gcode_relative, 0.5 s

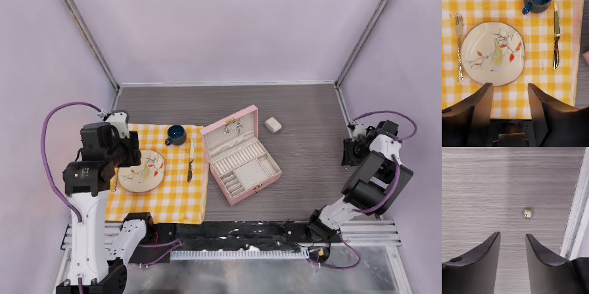R 259 -477 68, 37 3 -93, 2 -100 -2, 30. L 195 309 284, 74 0 -68, 0 -100 0, 40. Camera -168 20 947, 50 1 -87, 0 -100 -1

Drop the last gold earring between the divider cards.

T1 G91 G1 X0.6 Y-1.0 Z-1.7 A-0.4 B0.7 C0.5 S30.2
T2 G91 G1 X0.0 Y0.0 Z0.0 A0.0 B0.0 C0.0 S40.0
